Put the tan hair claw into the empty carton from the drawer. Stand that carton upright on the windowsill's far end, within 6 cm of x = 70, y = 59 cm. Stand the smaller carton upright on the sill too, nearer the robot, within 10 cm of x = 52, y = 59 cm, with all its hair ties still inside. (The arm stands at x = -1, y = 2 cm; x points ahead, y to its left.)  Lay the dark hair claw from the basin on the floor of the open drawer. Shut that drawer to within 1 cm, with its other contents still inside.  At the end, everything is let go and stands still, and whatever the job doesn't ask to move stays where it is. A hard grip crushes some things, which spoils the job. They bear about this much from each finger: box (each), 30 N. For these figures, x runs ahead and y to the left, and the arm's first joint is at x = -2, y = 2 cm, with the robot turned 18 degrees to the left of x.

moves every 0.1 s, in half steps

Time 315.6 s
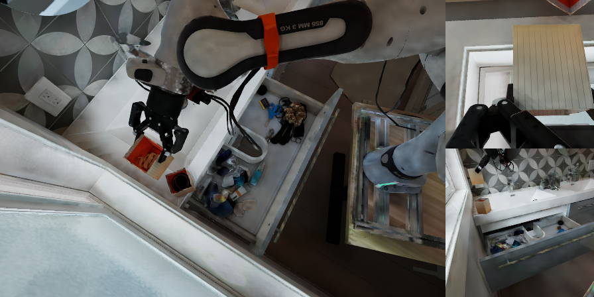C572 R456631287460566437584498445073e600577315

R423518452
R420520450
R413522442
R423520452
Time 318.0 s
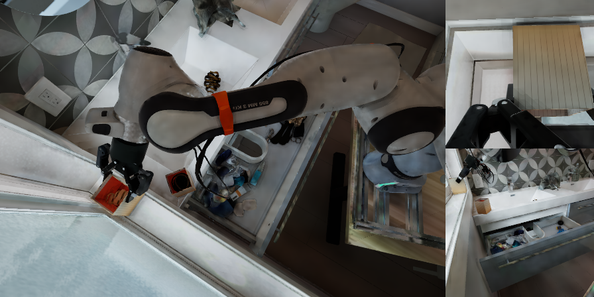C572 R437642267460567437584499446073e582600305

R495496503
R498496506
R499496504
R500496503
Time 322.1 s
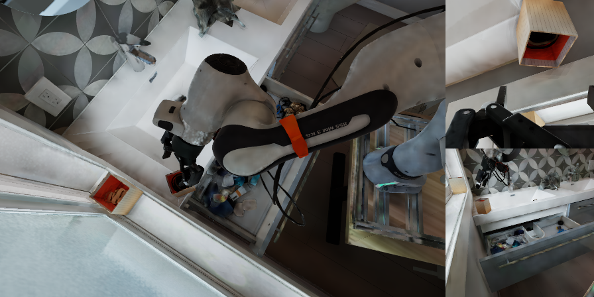C572 R468654282459585468554494416088e609568302

R523528500510518497500
R516522502508516499500
R513520503508516499500
R510518500508514499500
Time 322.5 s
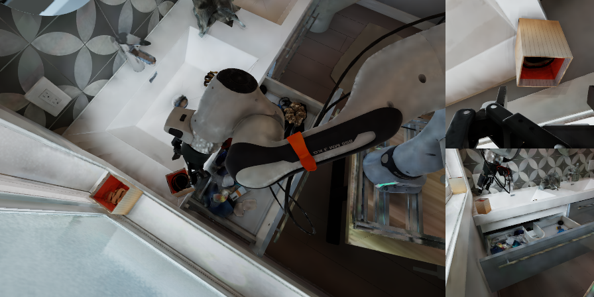C572 R473659282459587474547496412088e611566300

R504512498507512501500
R502508497506510502500
R500506497506510502500
R498506499506510502500
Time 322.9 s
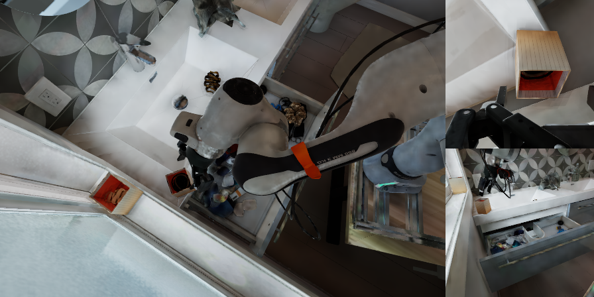C572 R475662282459588477543497410088e611566299

R498506499506510502500
R495502496506506502500
R492498497504504501500
R488492496
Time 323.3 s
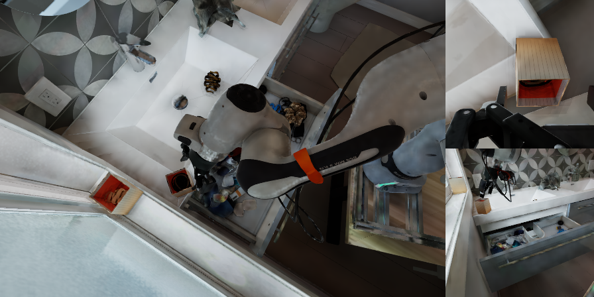C572 R476664282459589480540498408088e612565298

R487490497
R485488496
R485490496
R487490494
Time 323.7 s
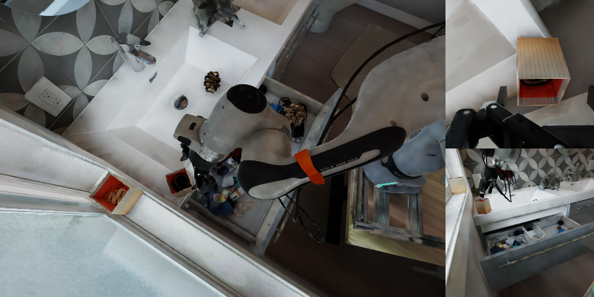C572 R476664282459589481539499408088e612565298

R487492494
R488496499
R492498501
R493502502
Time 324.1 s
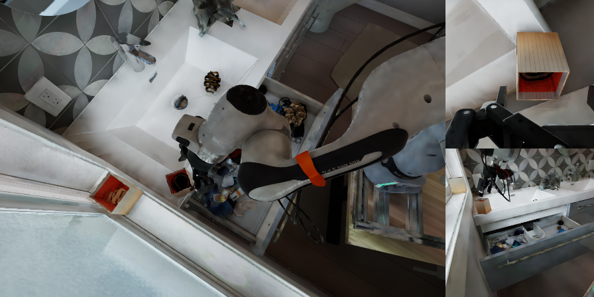C572 R475662282458589481539499408088e612565297

R494504501
R496506499
R496506499
R496506499
R496504499
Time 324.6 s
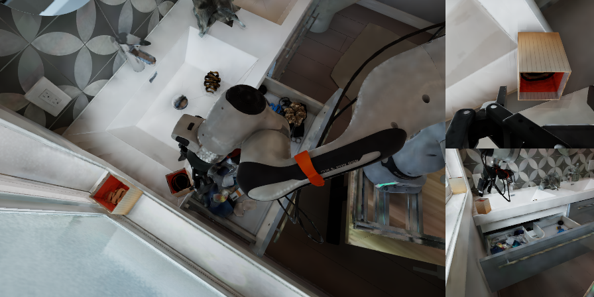C572 R475663282458589481539499408088e612565297

hold
hold
hold
hold
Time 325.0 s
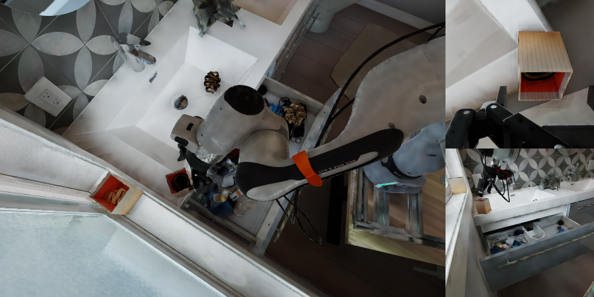C572 R474663282458589481539499408088e611566297

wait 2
R497512495
R491524493
R485536490
R479542488
R474540487
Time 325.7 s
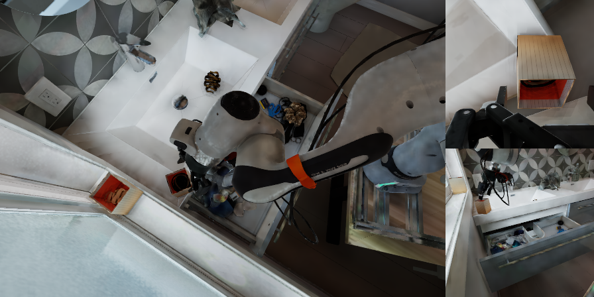C572 R473668281459589481539499408088e608568297

R476536489
R477528490
R482516494
R485512493
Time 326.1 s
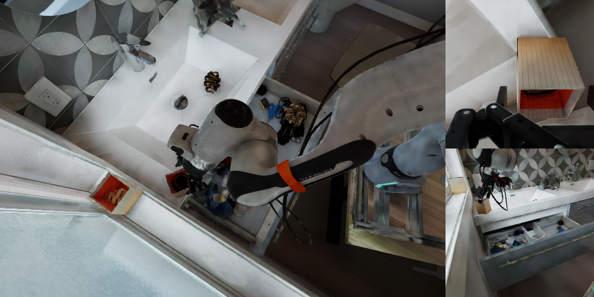C572 R471672280459589481540499408088e605570297

R485510493
R485512493
R486516492
R488516493
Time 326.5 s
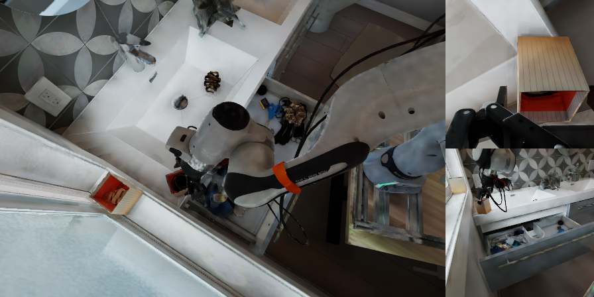C572 R470674279459589481540499408088e603572297

R489510494
R491506495
R492500497
R494498498
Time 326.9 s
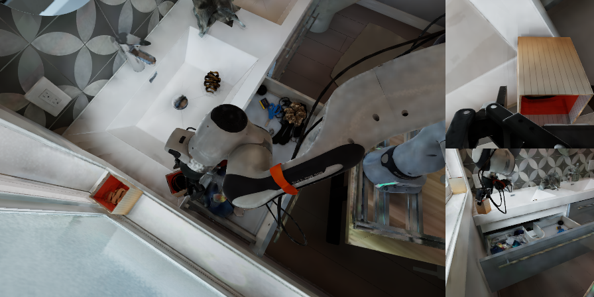C572 R469675279459589481540499408088e602573297

R497498498
hold
hold
hold
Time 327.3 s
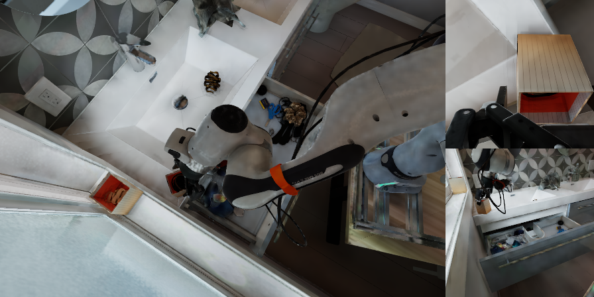C572 R468675279458589481540499408088e602573297

R500502500499502502477
R502502501499502502477
R502502501500500500479
R504500501500500500490
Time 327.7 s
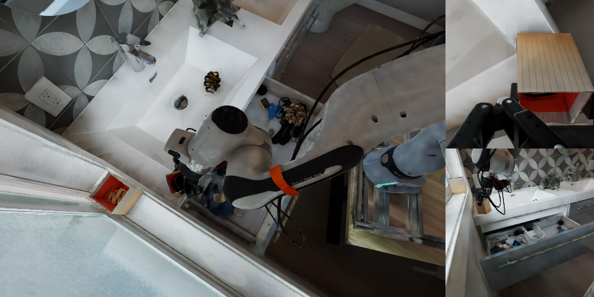C572 R468675279457588481539499408065e602573297

R504500501
R504500501
R504500501
R504500501
R504500501
R504500501
R504500501
R504468501
R504438501
R504408501
R506386502
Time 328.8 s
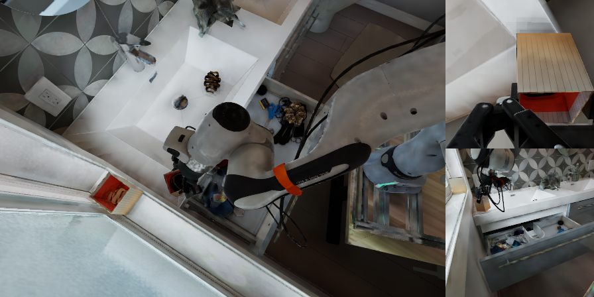C572 R468669278456588481539500408065e604571297

R508408503
R506440505
R505472507
R502492507
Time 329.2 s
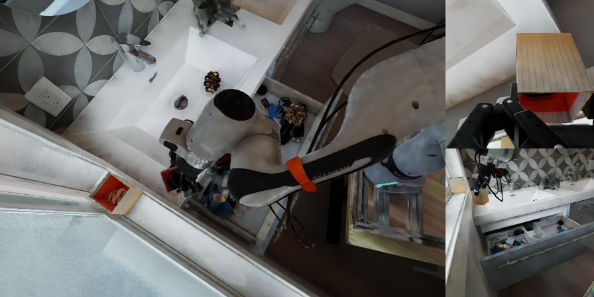C572 R468660278456588481539499408065e608568297

R501498506
R501498506
R499496504
R497492500
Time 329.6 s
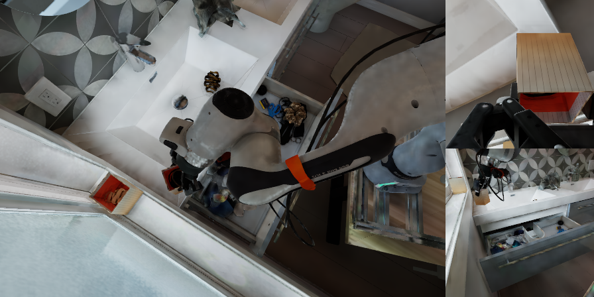C572 R469660279457588481539499408065e608568297

R495492496
R497494495
R498498496
hold
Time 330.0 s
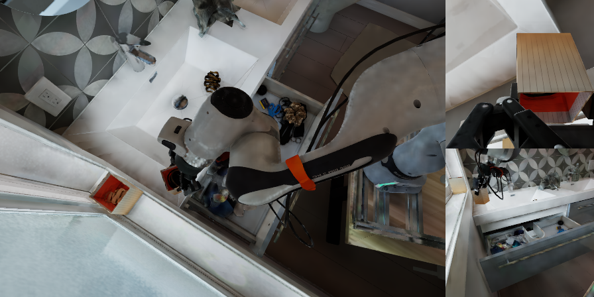C572 R468659279457588481539499408065e608568297

hold
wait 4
R511462493501484498500
R520424488502468497500
R526388483502454497500
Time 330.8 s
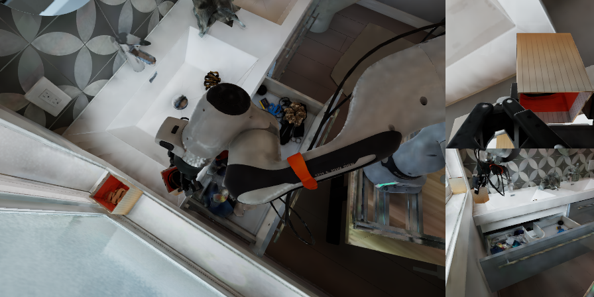C572 R470656278461590480546500411065e609567297

R532364482501448498500
R524376460497444500500
R514398437496442502500
R495442412493450502500
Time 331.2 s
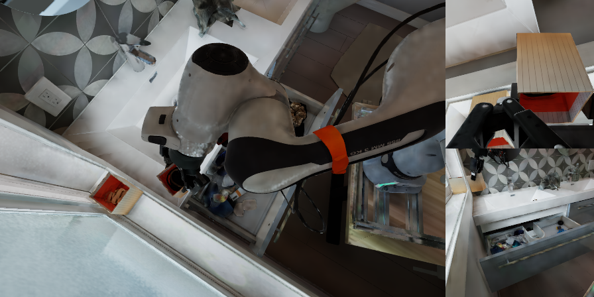C572 R474637273469591473567501426065e612565298

R480478400493458502500
R466502394492464504500
R464512420492472504500
R462518429492476504500
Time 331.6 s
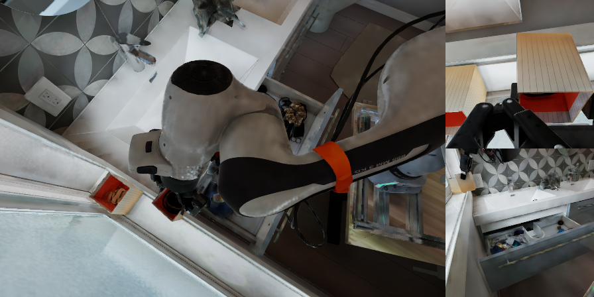C572 R472636260473591467578500437065e609567296

R464516439493478502500
R466512443493480502500
R469508445495482503500
R472506452495484503500
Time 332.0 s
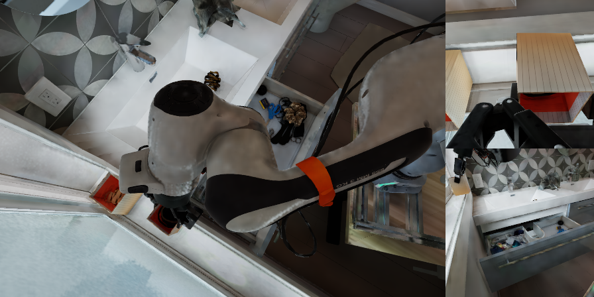C572 R470639252476590464582499443065e604571295

R476502466496488505500
R479506478496490505500
R483510486496492505500
R485514490498494503500
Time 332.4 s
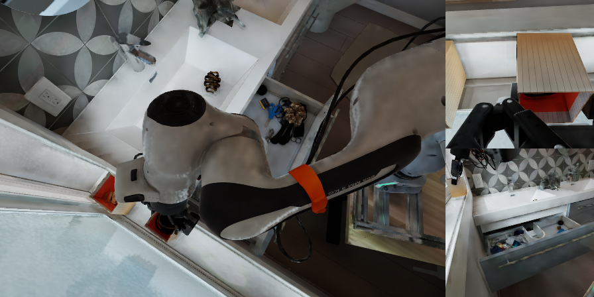C572 R468640250477590463583498445065e601573294

R486516489496494505500
R484516488496494505500
R484514488496494505500
R484508488498494506500
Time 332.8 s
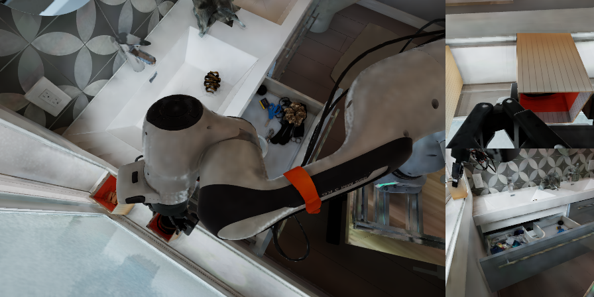C572 R469643249478590463584497445065e601574294

R483502489497496508500
R483502489497496508500
R485502490497496508500
R485502490498496506500
R488502493496496505500
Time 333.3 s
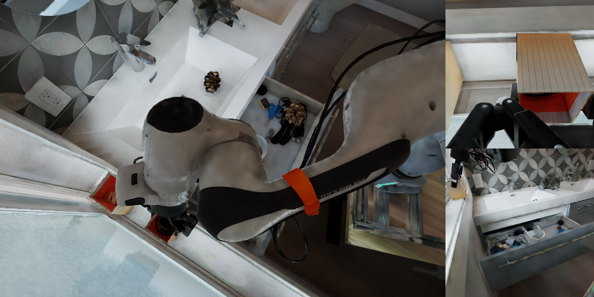C572 R468643248477590462584499446065e600574294

R491502495
R494502498
hold
hold
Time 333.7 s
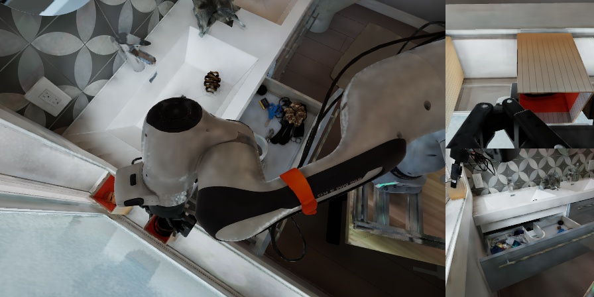C572 R467643248476589461585500447065e600575295

hold
hold
hold
hold
R501498498500500500523
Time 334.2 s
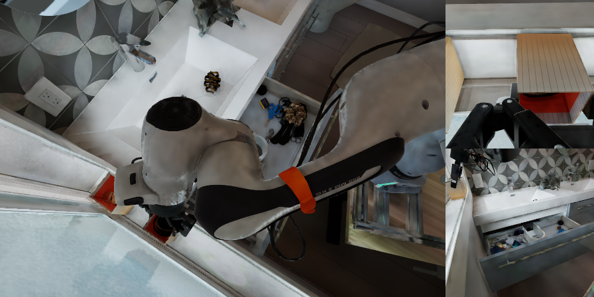C572 R466643248476589461585499447065e599575295

R501498498500500500523
R501498498500500500521
R500498500500500500511
hold
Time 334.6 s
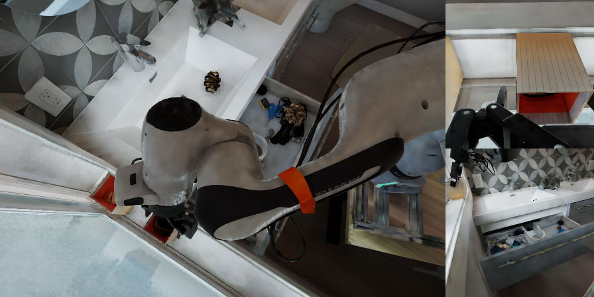C572 R466644248477589461585499447088e599575295

hold
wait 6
R509474512
R517448524
R525432545
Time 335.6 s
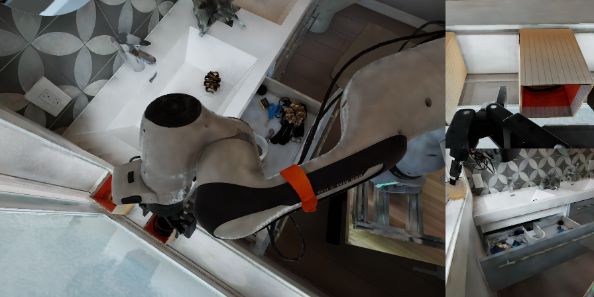C572 R466640249475588460585500447088e600575295

R539422564504498498500
R544442583508498496500
R548466594509496495500
R549490600511496496500
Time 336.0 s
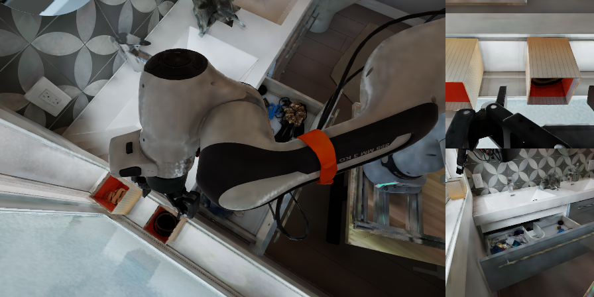C572 R468631260476589462585501448088e604571298

R545504576509496495500
R545516576509496495500
R546520577509496495500
R547522588512494494500
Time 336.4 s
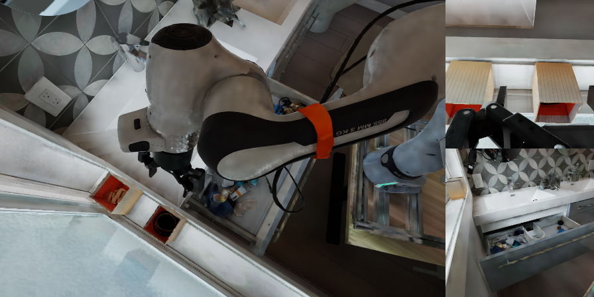C572 R470633270477591464586502450088e606570300

R544516573511496496500
R543520575511496496500
R543526578512496494500
R545534589515496494500
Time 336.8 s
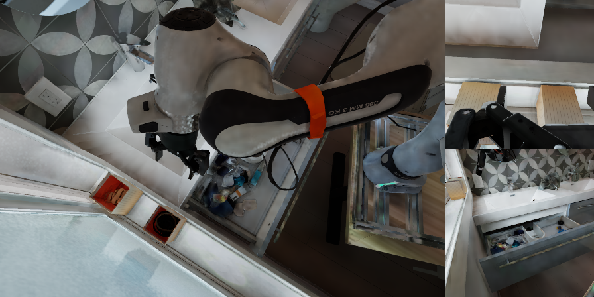C572 R473636282478592467588504452088e607569303

R541528573512496494500
R542532576514496496500
R541534581515496494500
R542538589517494495500
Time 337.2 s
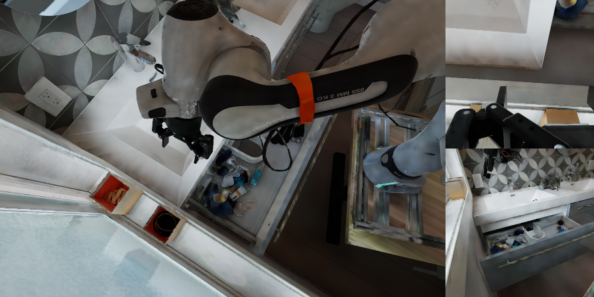C572 R475641292480593470589504454088e608569305

R537530573514496496500
R536532574514496496500
R535534578515496497500
R535540588517494495500
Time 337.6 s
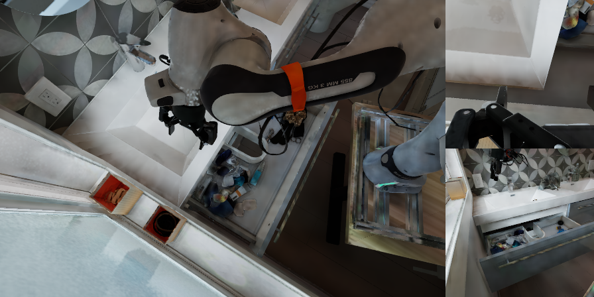C572 R478646303482595474590505456088e608569307

R530532572515496497500
R527534575515496497500
R525538578515496497500
R525544588515494497500
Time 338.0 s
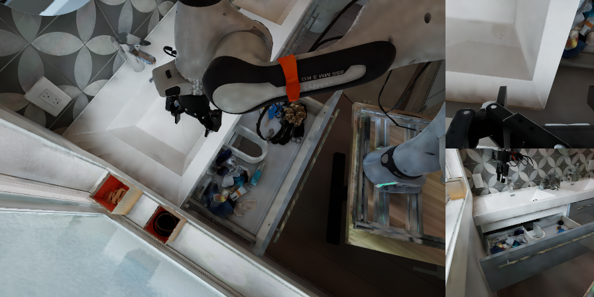C572 R480650312483596477591506458088e608569309

R520538572512496497500
R519540576512496497500
R519542579514496498500
R520546587517496498500
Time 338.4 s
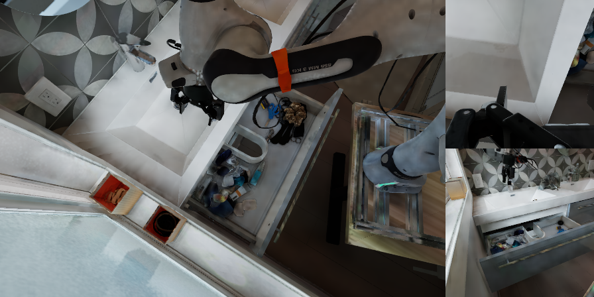C572 R482656324485597481592507461088e607570312

R518538570514496498500
R519538573512496497500
R518540578512494497500
R519544589515494497500
